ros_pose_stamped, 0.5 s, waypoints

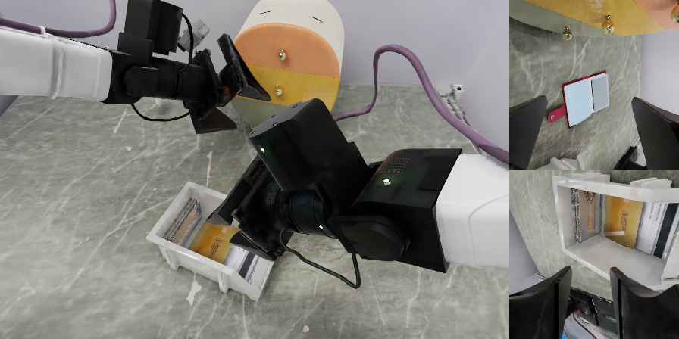R 219 8 123, 50 50 -71, -27 -69 -67, 44. L 444 -8 147, 52 -71 -48, -13 -62 78, 91. Camera -14 -20 501, 66 -1 -75, 1 -100 3
right_pose: {position: {x: 0.2186, y: 0.0084, z: 0.1235}, orientation: {x: -0.897, y: 0.222, z: -0.199, w: 0.326}}
right_gripper: {position: 0.0437}
left_pose: {position: {x: 0.4442, y: -0.0084, z: 0.1466}, orientation: {x: 0.857, y: 0.062, z: 0.270, w: 0.433}}
left_gripper: {position: 0.0913}

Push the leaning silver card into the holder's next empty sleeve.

right_pose: {position: {x: 0.2487, y: 0.0547, z: 0.1107}, orientation: {x: -0.875, y: 0.251, z: -0.236, w: 0.340}}
right_gripper: {position: 0.0447}
left_pose: {position: {x: 0.4444, y: -0.0093, z: 0.1436}, orientation: {x: 0.862, y: 0.052, z: 0.264, w: 0.430}}
left_gripper: {position: 0.0916}
